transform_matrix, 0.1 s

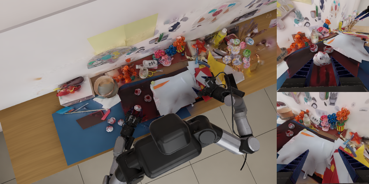R 246 -426 170, 76 29 -59, 38 -93 3, 103. L 277 28 69, 63 -76 -19, -77 -64 -1, 57. Camera 165 83 1488, 15 -8 -99, -44 -90 0
right matrix: 0.533 0.378 0.757 0.246 0.246 -0.925 0.289 -0.426 0.810 0.032 -0.586 0.170; gripper: 0.103
left matrix: 0.114 -0.771 0.627 0.277 -0.152 -0.637 -0.756 0.028 0.982 -0.009 -0.189 0.069; gripper: 0.057

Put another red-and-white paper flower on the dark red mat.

left matrix: 0.121 -0.767 0.630 0.277 -0.151 -0.641 -0.752 0.030 0.981 -0.004 -0.194 0.043; gripper: 0.056
